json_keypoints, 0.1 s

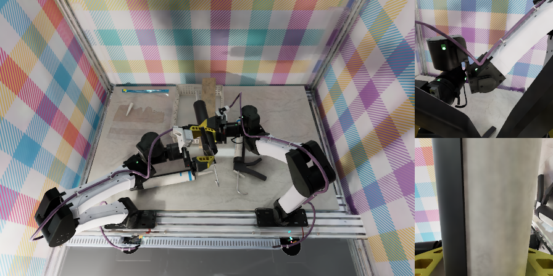R 282 5 241, 1 100 -7, -6 -7 -100, 49. L 180 -10 316, 21 -98 1, -98 -21 6, 100. Camera -189 -9 980, 51 0 -86, -1 -100 -1
{"right": {"points": [281.2, -114.8, 249.4, 283.9, 7.2, 275.7, 279.8, 2.6, 206.9]}, "left": {"points": [154.4, 107.8, 315.0, 121.3, -22.1, 319.3, 238.1, 3.0, 312.4]}}

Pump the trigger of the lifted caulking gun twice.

{"right": {"points": [280.5, -114.6, 250.2, 281.0, 5.9, 255.8, 280.1, 4.4, 230.3]}, "left": {"points": [154.5, 107.6, 321.2, 137.8, -18.6, 326.8, 221.4, -0.8, 323.7]}}
